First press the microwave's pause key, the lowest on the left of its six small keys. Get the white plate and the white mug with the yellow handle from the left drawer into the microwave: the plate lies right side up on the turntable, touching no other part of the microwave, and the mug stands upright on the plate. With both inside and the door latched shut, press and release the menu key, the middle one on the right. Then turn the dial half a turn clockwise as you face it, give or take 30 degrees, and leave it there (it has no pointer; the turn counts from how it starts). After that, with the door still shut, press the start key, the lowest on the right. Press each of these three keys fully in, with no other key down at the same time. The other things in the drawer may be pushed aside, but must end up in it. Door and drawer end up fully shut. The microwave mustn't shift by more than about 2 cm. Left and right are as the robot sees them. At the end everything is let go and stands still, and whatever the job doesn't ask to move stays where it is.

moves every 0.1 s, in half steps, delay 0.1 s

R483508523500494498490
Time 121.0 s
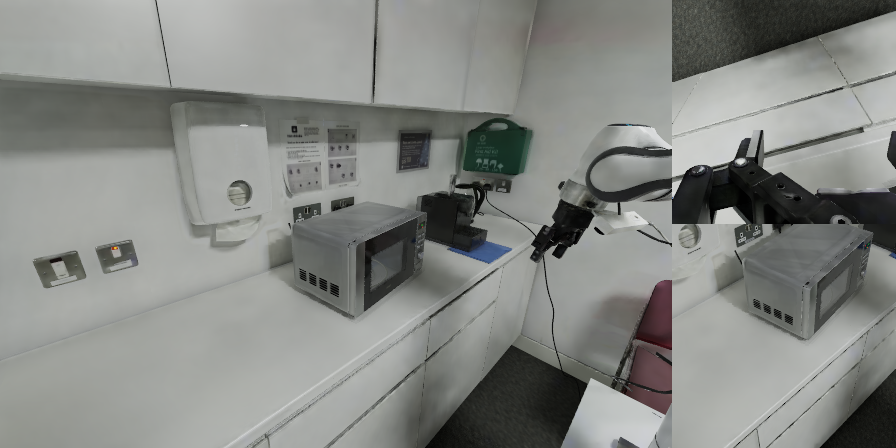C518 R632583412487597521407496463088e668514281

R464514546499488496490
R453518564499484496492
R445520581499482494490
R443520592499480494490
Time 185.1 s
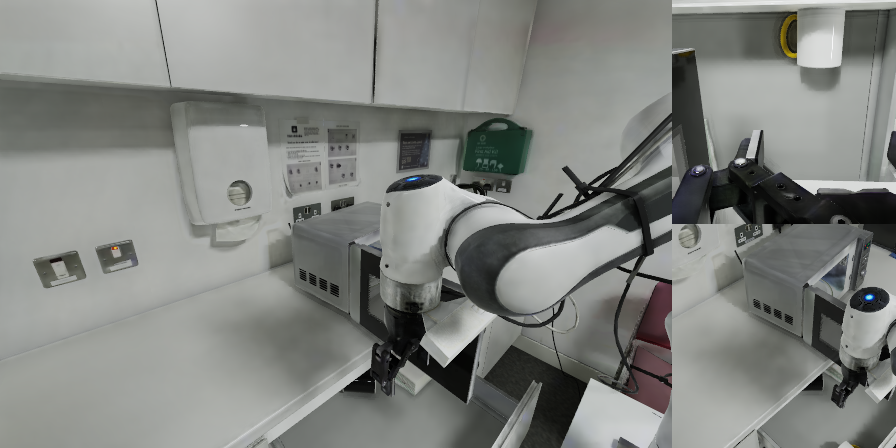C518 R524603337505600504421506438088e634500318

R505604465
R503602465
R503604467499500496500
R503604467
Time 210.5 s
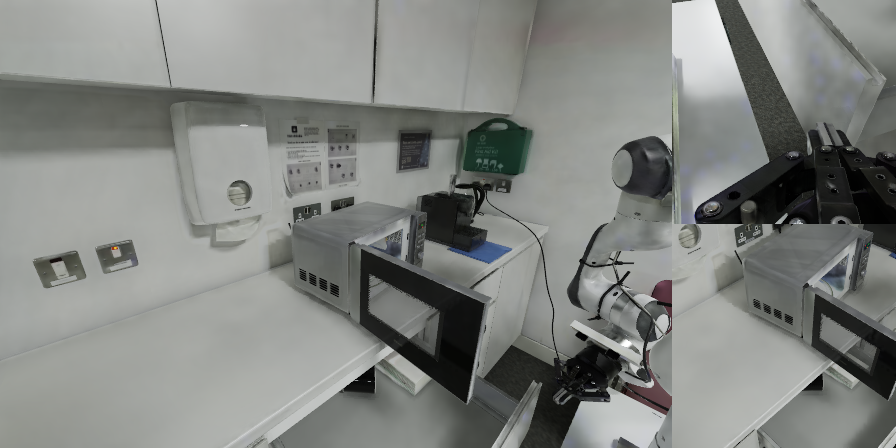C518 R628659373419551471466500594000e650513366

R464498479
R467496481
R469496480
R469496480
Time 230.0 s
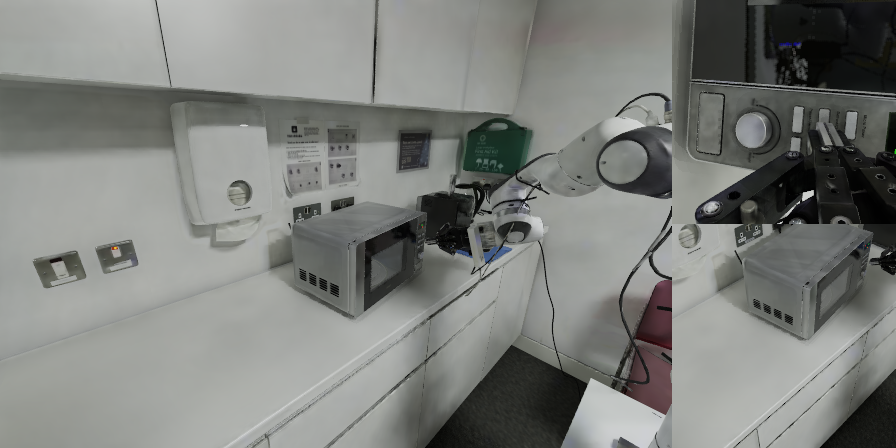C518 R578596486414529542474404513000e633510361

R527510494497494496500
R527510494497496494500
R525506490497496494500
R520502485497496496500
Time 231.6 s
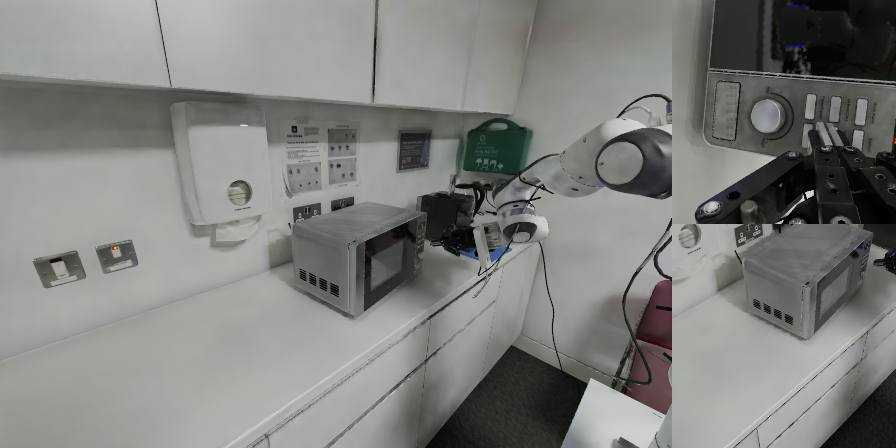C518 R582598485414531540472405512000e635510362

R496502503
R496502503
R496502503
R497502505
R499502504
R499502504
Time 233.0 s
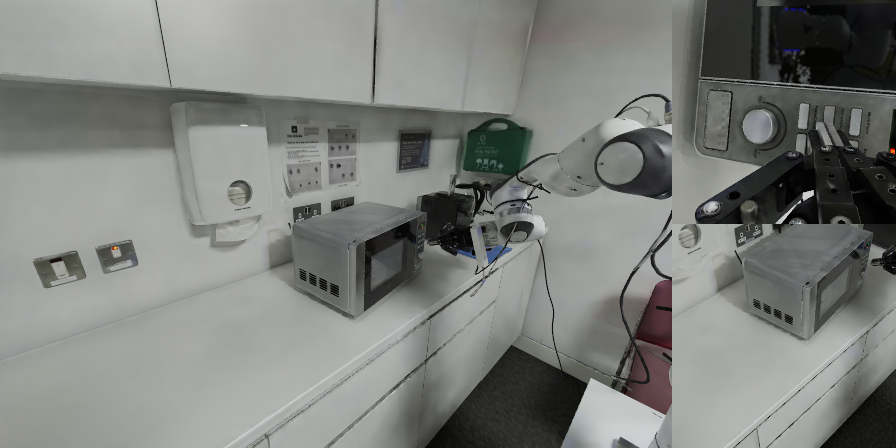C518 R579597486413530539472405512000e634511362

R496510525
R499508522
R499508520
R495504521
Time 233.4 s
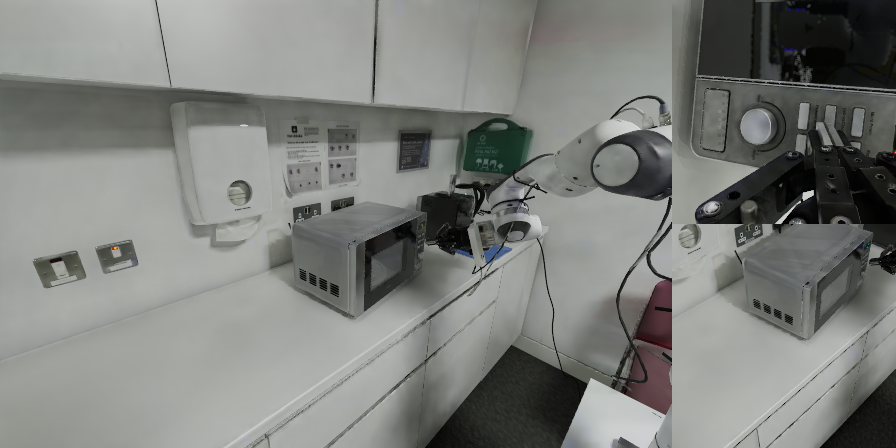C518 R578598487413531539472405512000e633511363

R491504522
R487502520
R487500518
R486498516
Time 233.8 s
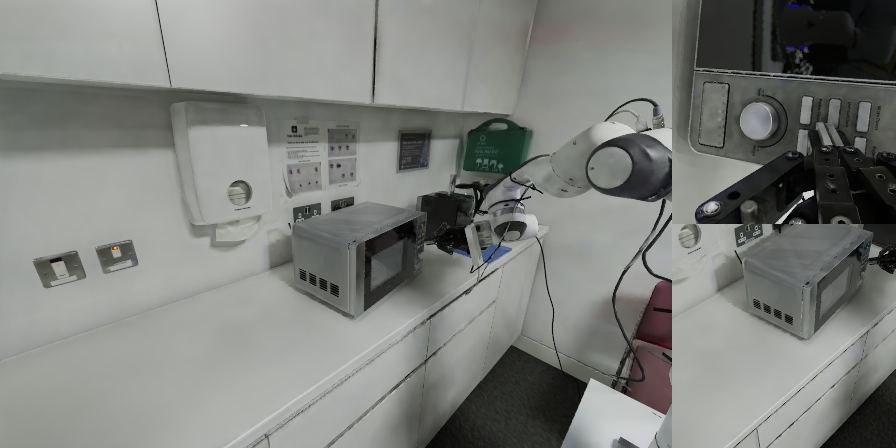C518 R577598489414532539471405513000e632512365

R486498516
R490498514
R493498509
R495498509
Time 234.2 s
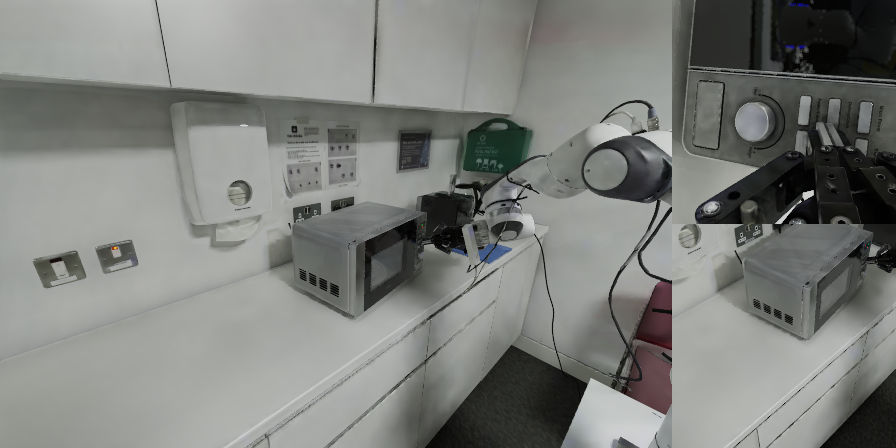C518 R576598490414532539471405513000e632513366

R495498509
R495498509
R495498509
R495498509
R495498509
R495498509
R495498509
R495498509
R495498509
R495498509
R511500494
R525502480
R529518475503510508514
R530534469508520513513
R523552466513528518529
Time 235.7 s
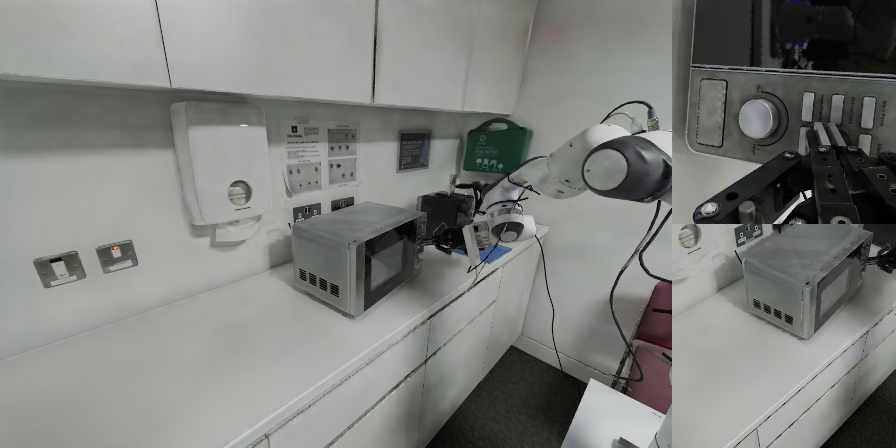C518 R577600491414529543475404514013e632513366

R515562465515530518520
R511554466514526514518
R504544473512522512522
R503528481512518512512
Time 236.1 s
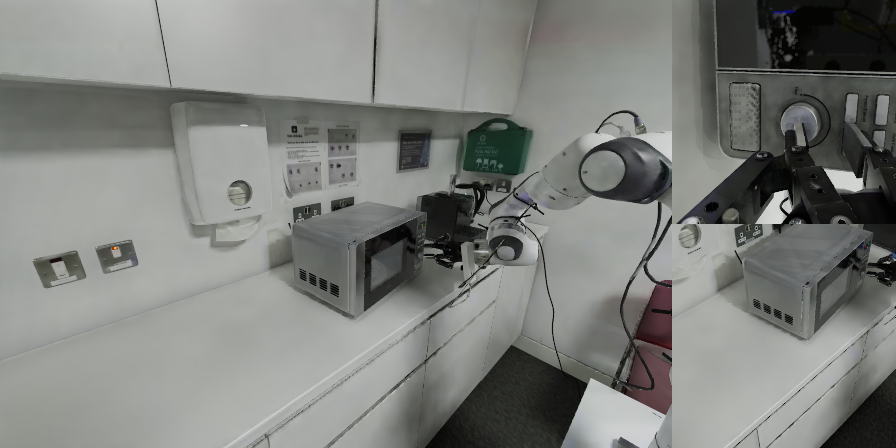C518 R578610489420520557485402513033e631514367

R502518486514514510511
R502508488513508508500
R500500490511504504500
R499494494509502505500
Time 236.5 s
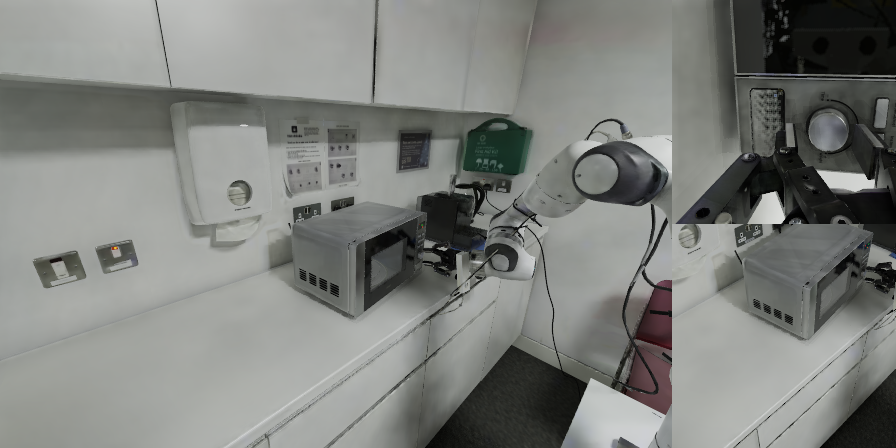C518 R577613489423516562489401512045e630515369

R497488496509500503500
R494488501509500503500
R492488503509500503500
R494490503508500501500
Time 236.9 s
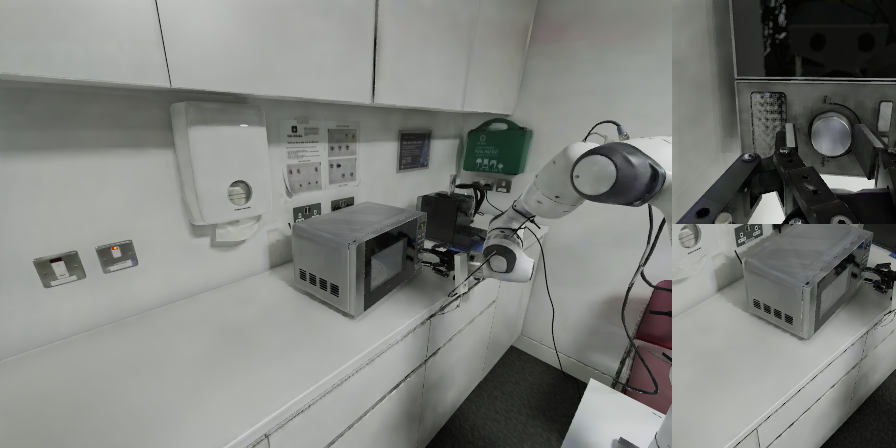C518 R576613489424515563490401511045e629516369

R498492500508498501500
R502494498508498499500
R504494497508498499500
R503492495508498499500
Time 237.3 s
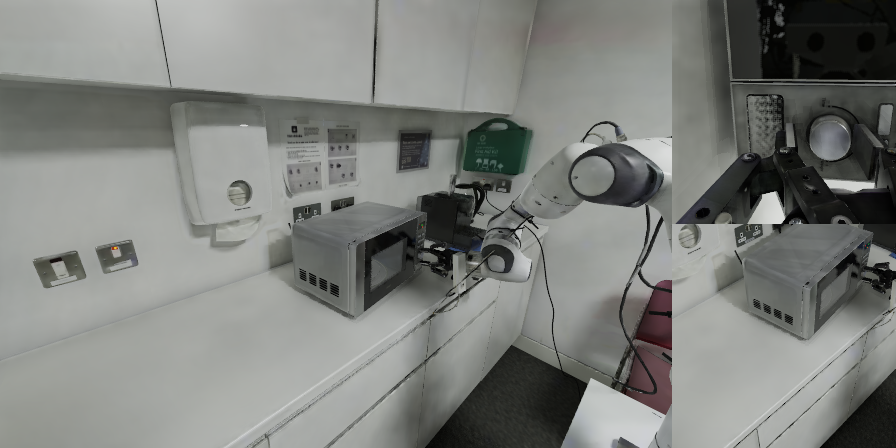C518 R575613490424514563491401511045e629516370

R503492495508500499500
R503492495506500501500
R505494495
R505494495
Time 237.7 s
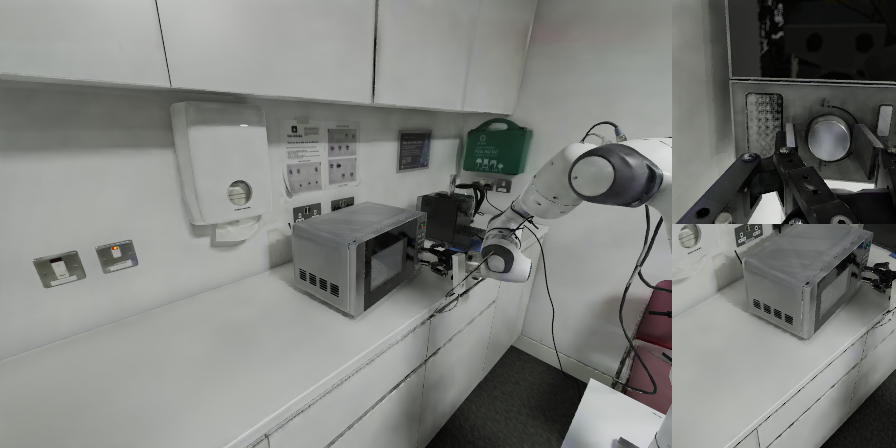C518 R575613490424513563490401508045e629516370

R505496495
R505498495
R505500493
R503500495
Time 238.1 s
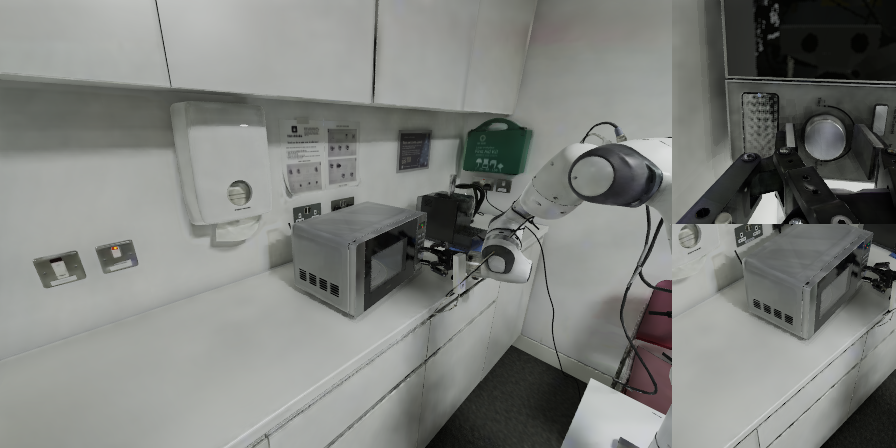C518 R575612490424512563491401507045e629516370

R503498495
R502498498
R500496498
R500496498
R500496498
R500496498
R500496498
hold
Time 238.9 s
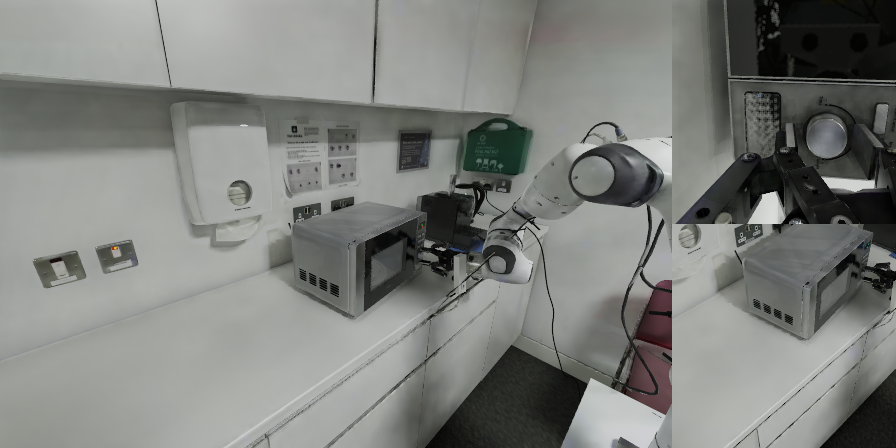C518 R575612490424512564491401508045e629516370

hold
hold
R498502500500500500487
R496502503500500500487
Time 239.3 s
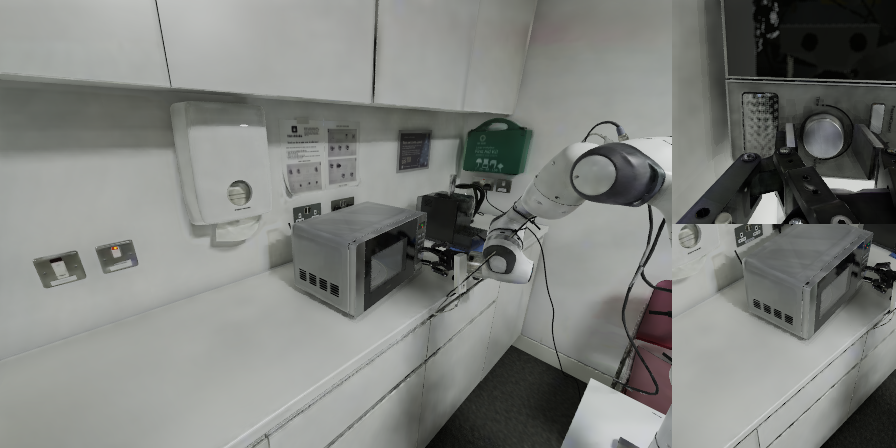C518 R575612489424512564491401507043e630516369

R496502503500500500460
R496502503500500500469
R496500503500500500470
R497498505500498500472
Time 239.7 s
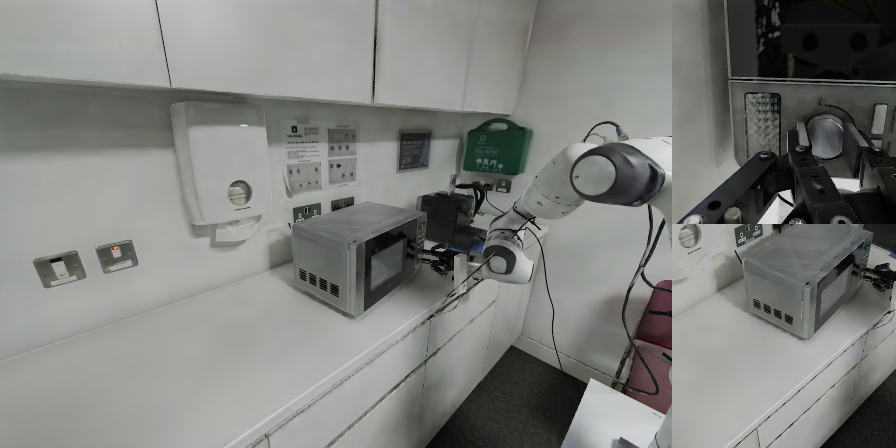C518 R576612489424512564491401508028e630516370

R496498503500498500472
R496498503500498500472
R497498505
R496498503
R496498503
R497498505
R496498503466504527490
R497498505431510555490
R497498505405514579490
R497498505392516589490
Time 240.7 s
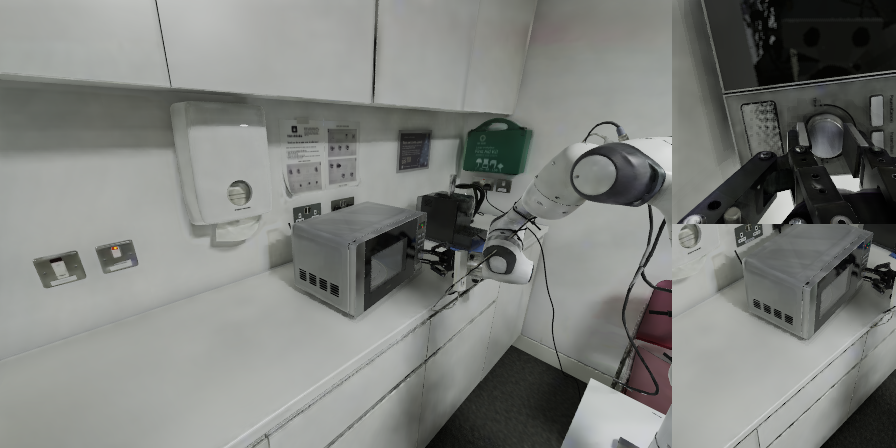C518 R576612489424512564506404526028e630516370

R497500505386516592490
R496500503383518595490
R496500503383518595490
R496500503381518595490
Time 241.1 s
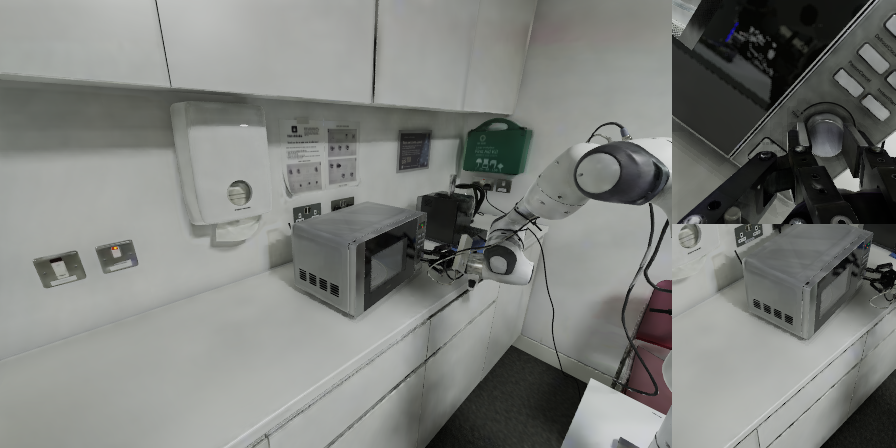C518 R576612489424511564548444567028e632516370

R496500503381518595490
R496502503379516595490
R494502503379516595490
R494502503379516595490
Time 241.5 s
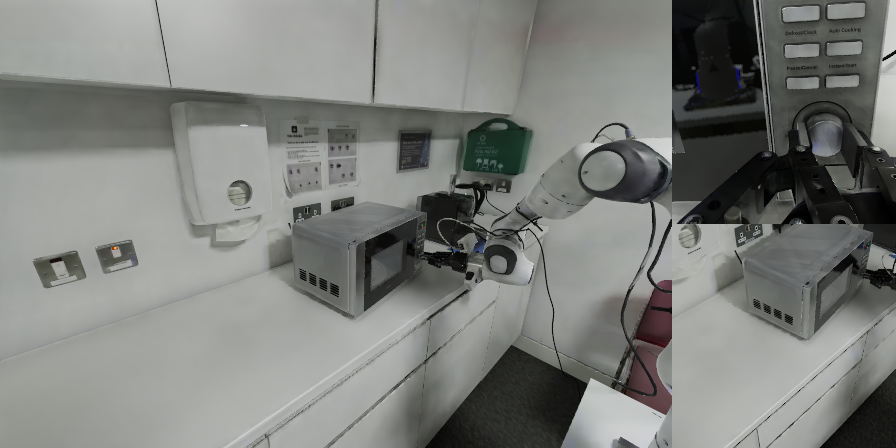C518 R576612490424510564564516575028e635516371

R494502501379518595490
R494502501379518595490
R494502501377516595490
R494502501379516597490
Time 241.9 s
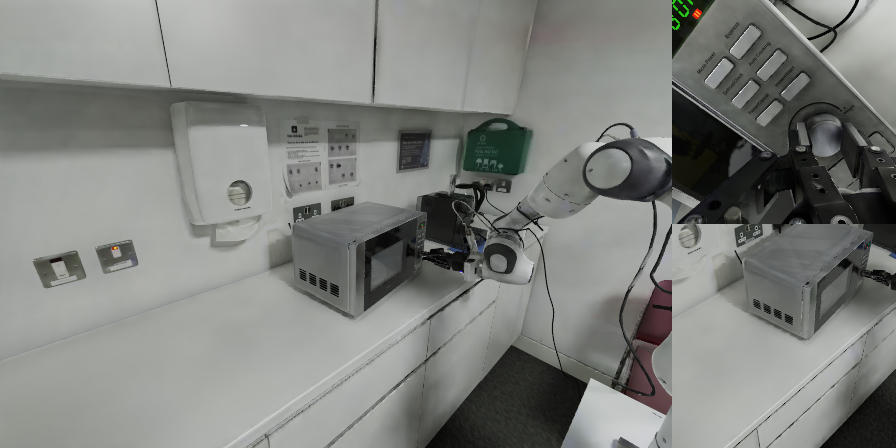C518 R576612490424511564545580540028e637516371

R492500501411512570490
R492500501445506541490
R492500499472502518490
R492500499485500508490
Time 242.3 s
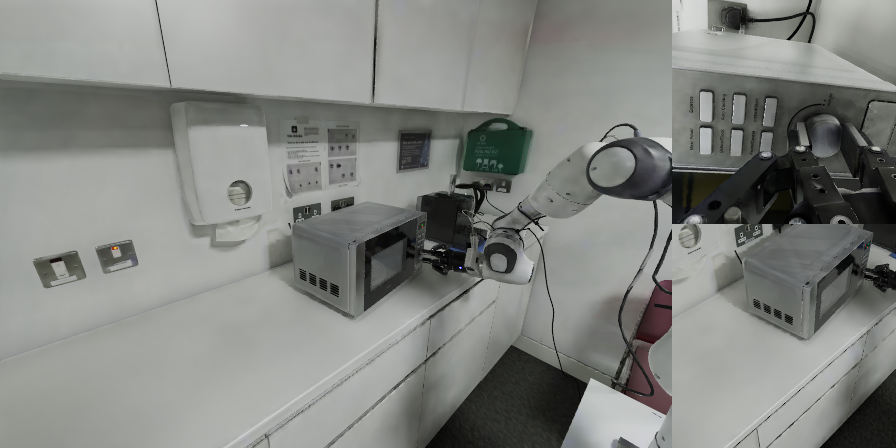C518 R576612490424511564516599502028e639516371

R492500499490500503490
R492500499492500501490
R492500501
R492500501
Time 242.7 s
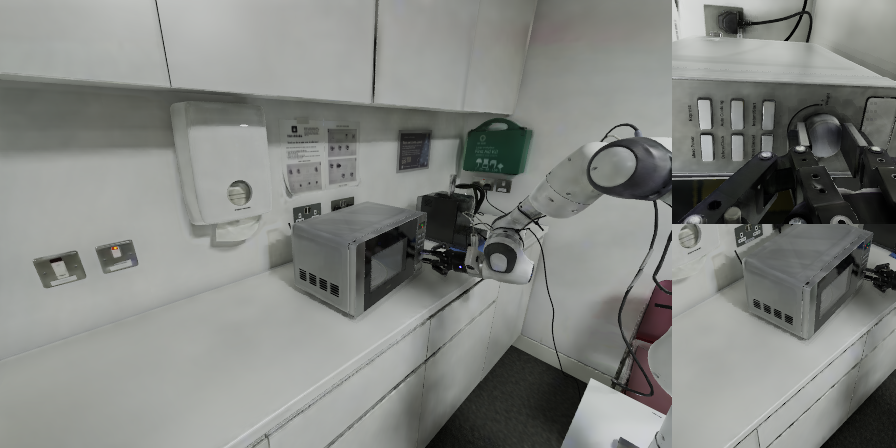C518 R576612490424511564512599497028e639516371

R492498501
R492498501
R492498501
R492498501
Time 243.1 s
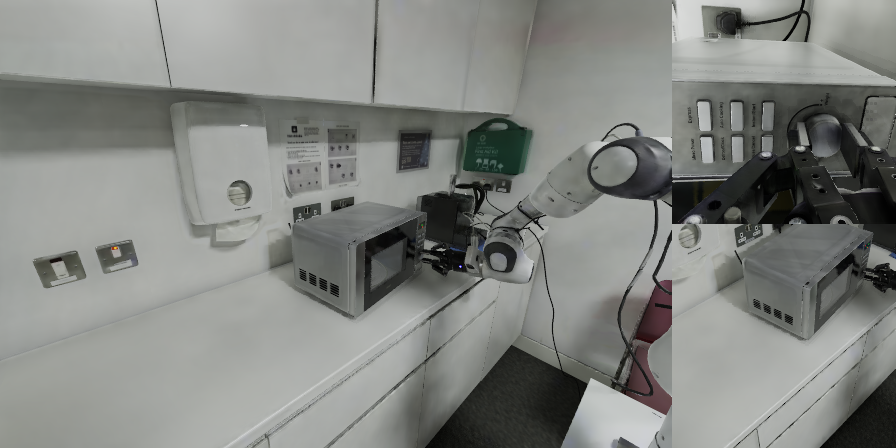C518 R576612490424512564512599496028e639516371

R492498501
R492498501500498498517
R492498501500498498517
R492498501500498498517
R498504498500500498510
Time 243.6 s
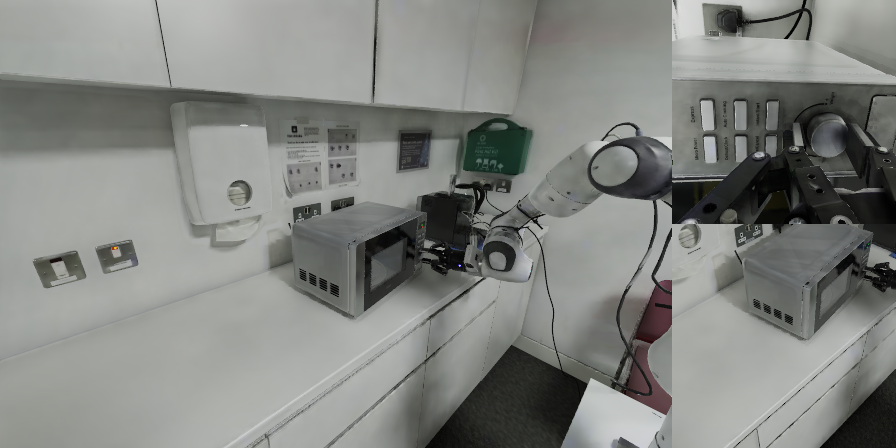C518 R574611490423512563513599496044e639516371

R506508499
R506508499
R506508499
R506508499
R506508499
R506508499
R506508499
R518506485496500503500
R530504473493500505500
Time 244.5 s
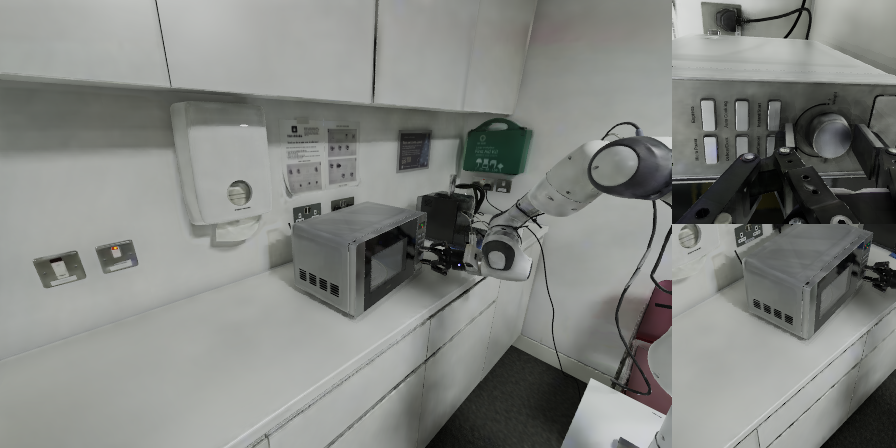C518 R575612490424513563513599496045e639516371

R534490469488492500485
R533472467485484496485
R528450473484476490471
R527444480483472482481
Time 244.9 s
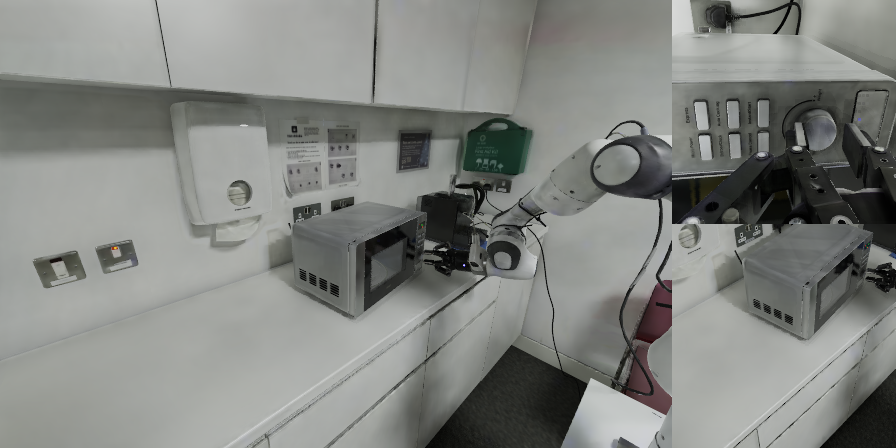C518 R578612488421517559515599491031e640515370

R519446489485472480471
R508448501487474482479
R494464513490484487489
R485480519493492493500
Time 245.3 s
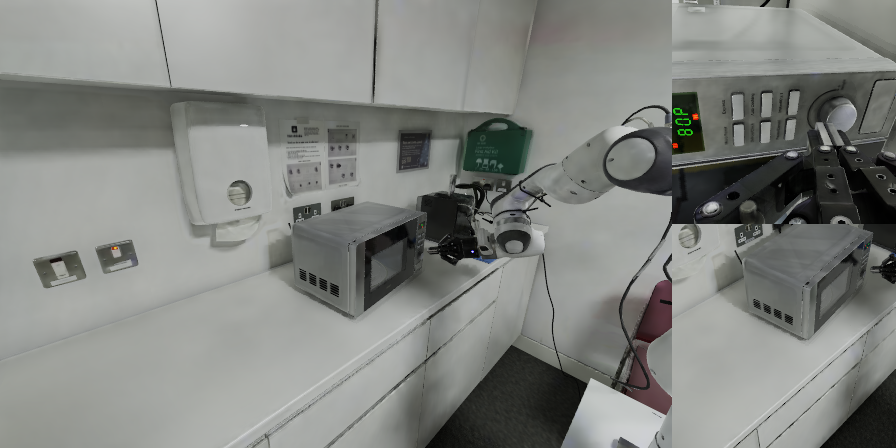C518 R581605486415528545525596488001e641512365

R479494521495496497500
R480502515
R486506512
R491508509
